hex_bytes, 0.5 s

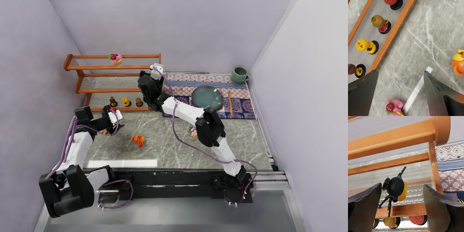R -117 632 613, -4 14 99, 96 27 0, 69. L -273 720 412, 63 44 64, 51 38 -77, 75. Camera 859, 2 86 52, 100 -2 0

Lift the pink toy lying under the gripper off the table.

84F8027A88008008003985A76807206A56AA55824A
